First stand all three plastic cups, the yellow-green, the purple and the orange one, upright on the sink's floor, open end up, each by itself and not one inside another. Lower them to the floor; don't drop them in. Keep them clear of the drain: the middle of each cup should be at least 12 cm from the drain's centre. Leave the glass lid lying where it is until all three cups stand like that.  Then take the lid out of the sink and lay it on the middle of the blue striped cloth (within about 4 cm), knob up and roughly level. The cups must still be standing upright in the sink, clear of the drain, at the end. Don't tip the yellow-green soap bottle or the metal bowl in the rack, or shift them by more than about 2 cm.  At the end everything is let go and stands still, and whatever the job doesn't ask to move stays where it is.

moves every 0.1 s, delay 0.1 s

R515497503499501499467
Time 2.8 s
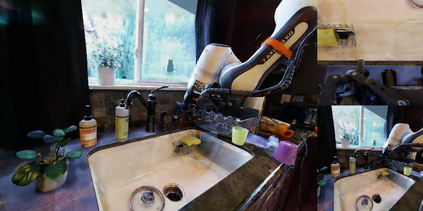C511 R535552397480591536417503445088e628429321

R529494505497503498467
R529494504497503498470
R539490504496503497481
R545487502495503496491
R550486502495503496500
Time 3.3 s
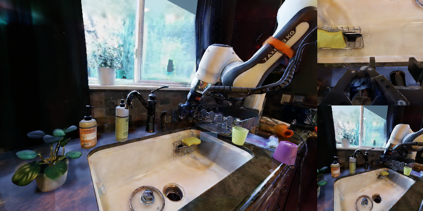C511 R542551400483592536414504449055e632429322

R554484502494503496500
R556484502494503497500
R555485501494502497500
R555486501494502497500
R555487501494502497500
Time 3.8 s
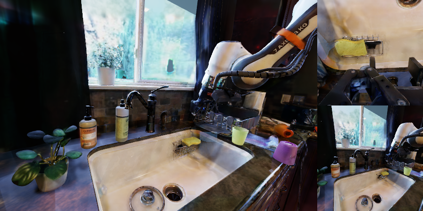C511 R559548404490594531411506454055e644427321

R553487502494502497500
R554488502494502497500
R554488503494502497500
R552489503494502497500
R553489503494502497500
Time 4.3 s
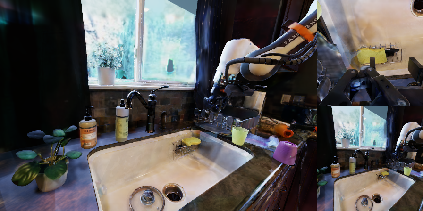C511 R576544408496597525409507459055e656427319

R553490502494502497500
R551491502495502497500
R552492502495502497500
R551493502495502497500
R549494501495502498500
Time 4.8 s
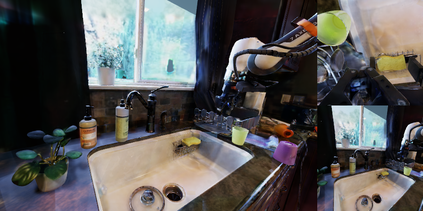C511 R594542411501598519407508464055e664428317

R538495500496501498500
R533495499497500498500
R528496498497500498500
R527497498
R525497499
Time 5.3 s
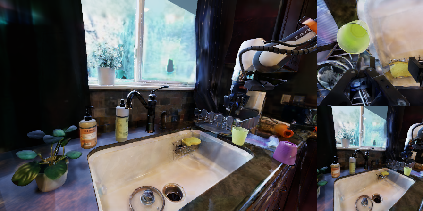C511 R606541413503599514406508467055e669429315

R522497499498499499500
R520497498
R518498497498499499500
R517497498
R517497498499499498500
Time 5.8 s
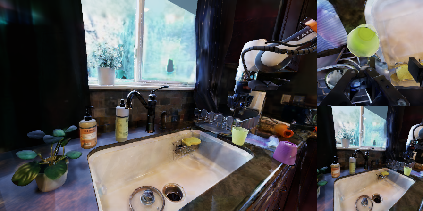C511 R611542413504599512406508468055e671429314

R516497498
R513497498
R511496498
R509496497
R509496497
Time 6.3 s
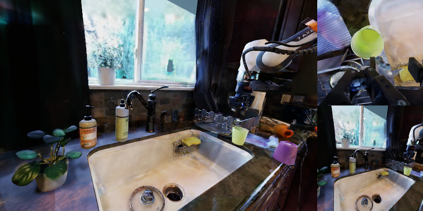C511 R613542413505599512405509469055e671429314

R508496497
R508497497
R507497498
R505498498
R502499498
R500501498
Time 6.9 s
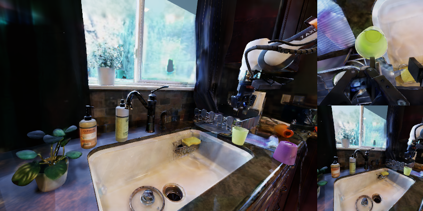C511 R615541413506599512406510467055e673430313

R499502499
R499502500
hold
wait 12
R499499502
R499499502
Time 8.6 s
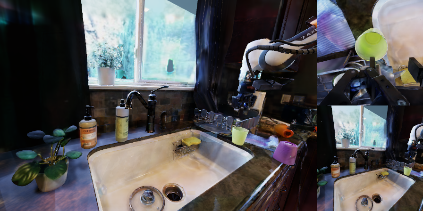C511 R615541412506599511406509467055e673430313

R494511504498501500500
R490524507497501500500
R492538506495501499500
R496547505493501498500
R499540505494501497500
R501539505496501497500
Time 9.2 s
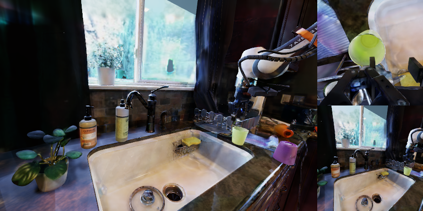C511 R614551413506600508406508468055e665428319

R501538506497501498500
R501536504
R502535503
R502529502
R502525500
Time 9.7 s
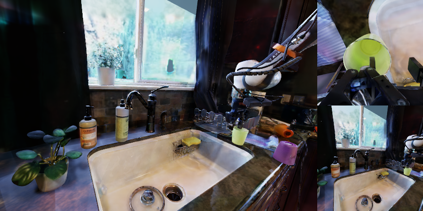C511 R614563415508600505406509468055e650428325

R501517498
R500510497
R499506496499500502460
R498503495499500502460
R497502495499500503460
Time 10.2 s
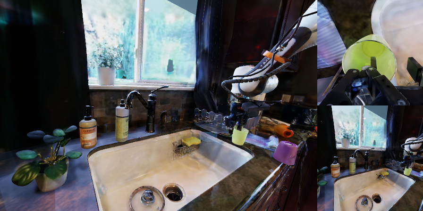C511 R615568416510599505406511468052e642428327

R497502494499500503460
R497502494499500502469
R498502495499500502479
R498501496499500501490
R498500497
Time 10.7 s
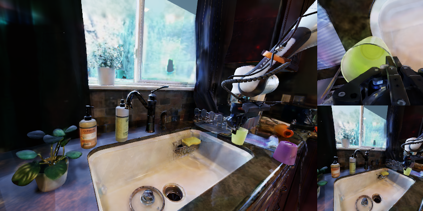C511 R615568416509599505406510468004e642428327

R498500497
R498500497
R498500497
R499500497
R499501497
R500501497
R499487493499502501497
R498473489499504500497
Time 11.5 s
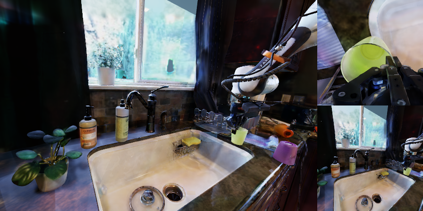C511 R615568415508600505406509468004e643428327

R491460484500512500497
R484448483501519501497
R476464484501522501497
R474482486502523500497
R478500489502521497497
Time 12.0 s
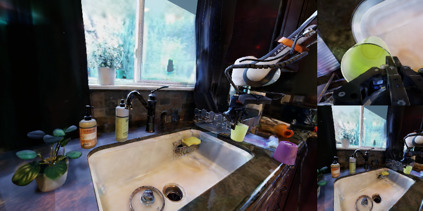C511 R606559408505600501402505483004e655428323

R483520490501520495497
R485534494501521495497
R487539500502520495497
R493546506503520495497
R496549510503520494497
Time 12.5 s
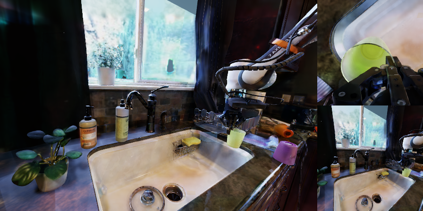C511 R598565401504600498400504506004e648428324

R499549512503519494497
R502551514503519494497
R503553515503518494497
R505551516503516495497
R507552518502513495497
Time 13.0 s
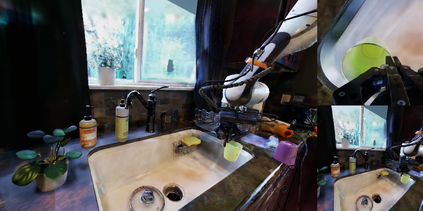C511 R596582399505600497405505530004e626432328

R506553519502510495497
R504551518501508496497
R503553517501504497497
R501555515501502497497
R501554514
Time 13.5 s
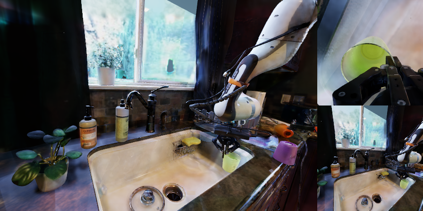C511 R598599401507600497409507542004e610441336

R500551513
R499546511
R498540510
R497534510
R496529509
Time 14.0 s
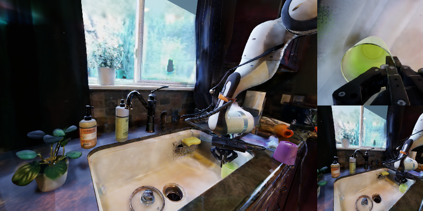C511 R599613402509600498410509542004e602451344

R496524508
R496521507
R496520506
R496520506
R497520505
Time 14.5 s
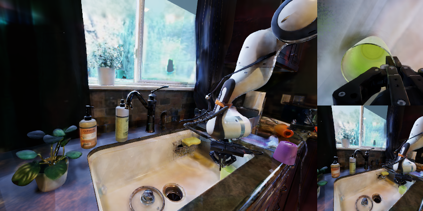C511 R599618403510600498410509542004e600455348

R497519505
R497517505
R497514505
R497512505
R497510505
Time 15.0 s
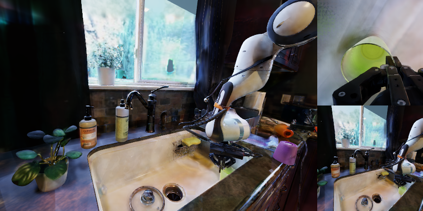C511 R599621403510600498410510542004e599458350

R497510504
R497509504
R499507503
R499504502
hold
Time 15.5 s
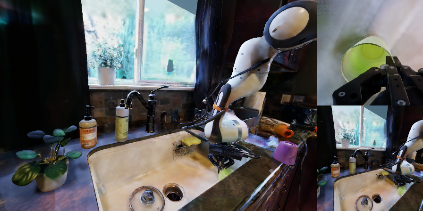C511 R598623404509600498410509542004e600459352

hold
hold
hold
R500501499500500500532
R500501499500500500532
R500501499500500500529
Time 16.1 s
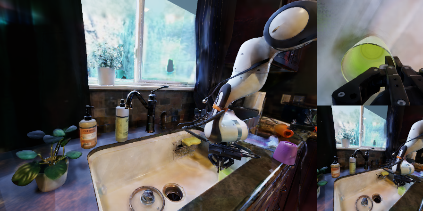C511 R598623405509600498410509542011e600460352

R501500499500500500519
R500498500500500500510
R500497500
R500497500
R500497500
R500497499
R500497499
R500497499
R500497499
R499482500
R499467500
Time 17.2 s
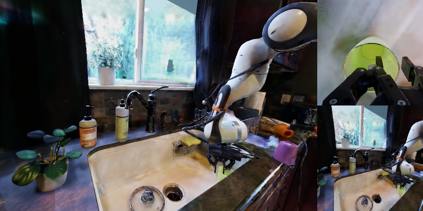C511 R598624405509600498410509542035e600459352

R498445498498500501500
R498428491495501501500
R503418480490503504500
R509414472486505507500
R517416464483506509500
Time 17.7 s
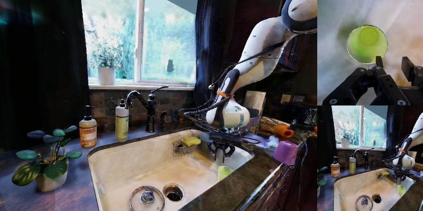C511 R597605408507600496410507542035e606448343

R524418462481507510500
R532422463481507511500
R537426465482507511500
R547433471483508511540
R554440476483508510540
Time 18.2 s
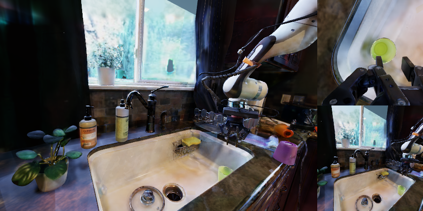C511 R607577401492597476412505547037e631432333

R554452482485507509540
R551462487487505508539
R546470492489503506530
R546475496489502504520
R547477499489502504510
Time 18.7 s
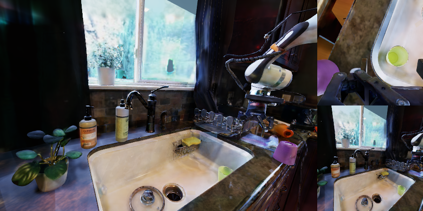C511 R623562396476590463416500555078e649428326

R548479501489502503500
R551483502489503503500
R552487503488503503500
R550490503488503503500
R551497504488503504500
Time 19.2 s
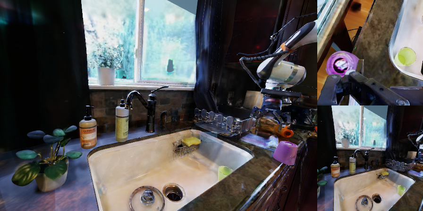C511 R639554395466583456419497558088e652428327

R550502504488503503500
R548506503488503503500
R538507503489502501500
R530510502490501500500
R524512502491501500500
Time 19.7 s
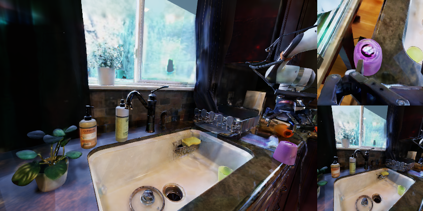C511 R656553395455574450422495563088e645433341

R520512501491501500500
R518511501492501500500
R516509501492501500500
R513508501493500500500
R512506501493500500500
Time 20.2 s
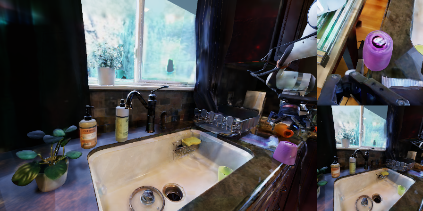C511 R662557395453570447423496564088e642438350

R511506501494500500500
R511506501494501500500
R509504501494501499500
R507503501495501499500
R504501501495500499500
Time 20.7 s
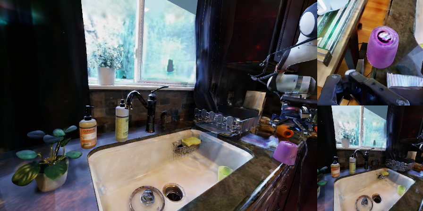C511 R665559395451568446424496564088e642441355

R502500501495500499500
R502499501495500499500
R502499501496500498500
R503500501496500498500
R502500501497501498500
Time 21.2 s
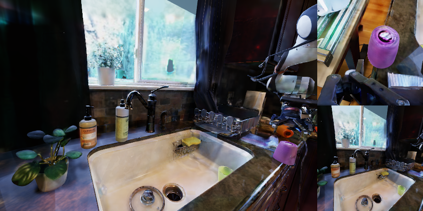C511 R666560395451567444423497564088e641442356

hold
hold
hold
hold
hold
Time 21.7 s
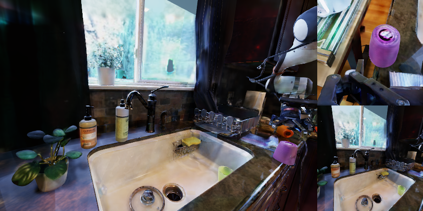C511 R666560395452566443424500565088e641444358

hold
R494509494498499502500
R488519489495499505500
R481527480493499507500
R477533472491499508500
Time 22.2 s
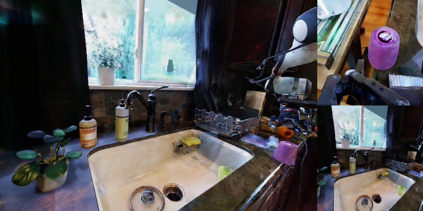C511 R664561394451564441424501565088e641445359

R483528475493498507500
R484525475496498505500
R484523476499499504500
R483520476501500503500
R483520477
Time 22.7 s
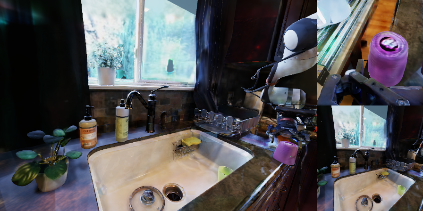C511 R658570386448555435423503564088e639450364

R487519481504499500500
R488517484504499500500
R491513489504499500500
R494509492505499500500
R497507495505499500460
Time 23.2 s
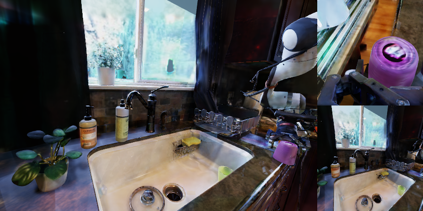C511 R654574381447553434423502564088e638450364

R498507496505499499460
R498506496505499499460
R498506496505499499460
R498505496504499500460
R499505497503500500460
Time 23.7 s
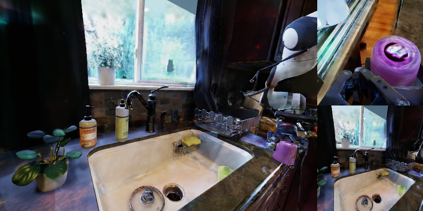C511 R653574380447554435423501564067e637449364

R500505497502500499460
R500505498
R500504498
R501504499
R501504499
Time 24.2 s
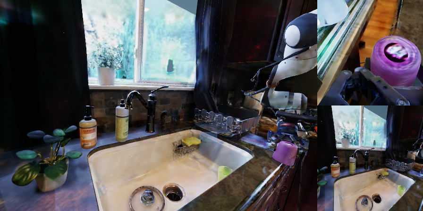C511 R653574380447555436423500564067e637448362

R501489500
R501474500
R492456505504500496490
R483440510507501493490
R469436517512502489490
R457439521516503486490
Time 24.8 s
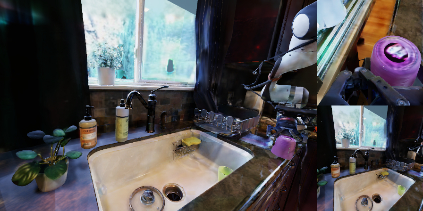C511 R651566383449561439423500564067e638442353

R451452519517504486490
R450463514516504487490
R456473510514504489490
R459483509513504489490
R461490511513504487490
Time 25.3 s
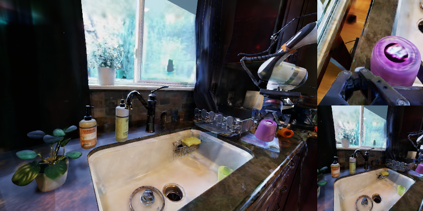C511 R633554391459579455425499566067e653428326

R463495511513503487490
R463499512513503486490
R463502512513503485490
R466504512512503485490
R466508512512503485490
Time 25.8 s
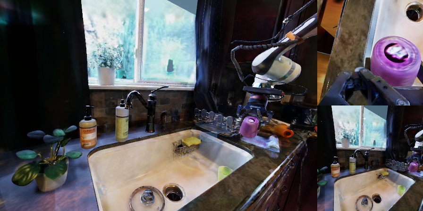C511 R615554396470591471428498569067e659427317

R467513513512503484490
R469515513512503484490
R471522513512503484490
R472528514512503483490
R475532514511503483490
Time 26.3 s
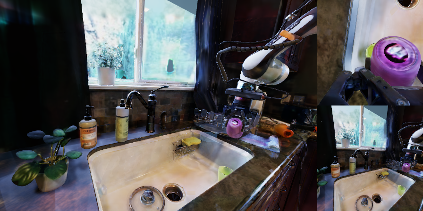C511 R601557398481597486430497571067e655426317

R477537514511503482490
R478541514511503482490
R480542515511503482490
R481545515511503482490
R482547516512503482490
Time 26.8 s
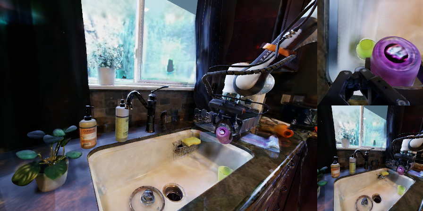C511 R589570400500600503432497574067e639428324

R482546518512503482490
R483548518512503482490
R484550520512503482490
R486549521513503482490
R487551523514503481490
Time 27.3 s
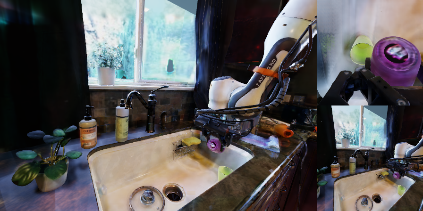C511 R582585399517597516435499576067e620434330

R487551524514503481490
R487550524514502481490
R488550525515502480490
R489550525516502479490
R490548525516502478490
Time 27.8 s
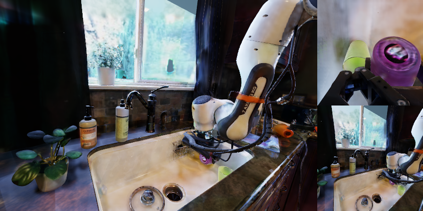C511 R576602399532591527438499578067e597448330

R491548525514501480490
R492549525512501483490
R493549523510501485490
R497546520508501488490
R499541516505501491490
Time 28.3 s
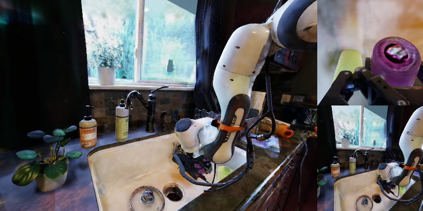C511 R571618402546581537438499579067e580467327

R501535513504502493490
R502529511503502494490
R502524510502502495490
R502520509501502495490
R503518508501502496490
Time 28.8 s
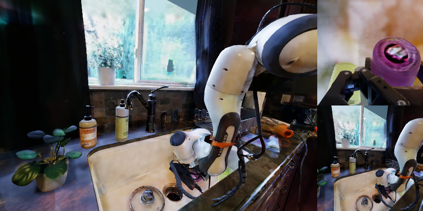C511 R570629404548578539438499579067e575478327

R504517507501502496490
R504518507501502496490
R504518506500502496490
R504518506500502496490
R505515506500502496490
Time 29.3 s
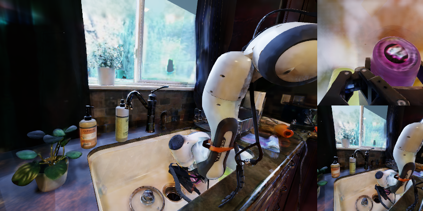C511 R570632404549578540438499579067e573482327

R505512507500502496490
R505510506500502497490
R505509506500502497490
R505508506500502497490
R505508506500502497490
R505507505500502497490
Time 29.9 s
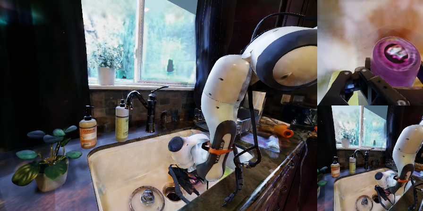C511 R570634404549578540438499579067e573483327

R504505504500501497490
R502503502
R501503500
R501503499
R501503499
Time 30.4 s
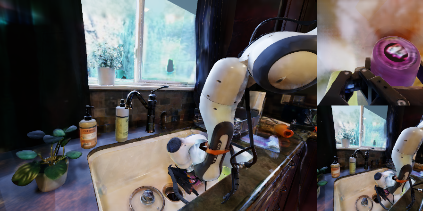C511 R571635406552576539440500580067e573485329

R501503499
R501503499
R501503499500499500520
R501503499500499500520
R501503499500499500520
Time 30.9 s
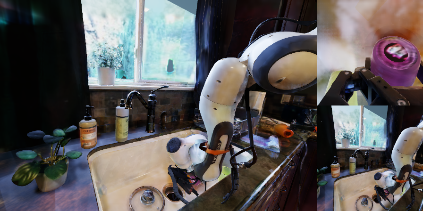C511 R571635406552576539440500580071e573486329

R501502499500499500513
R499499500
R498497501
R497496501
R498496501
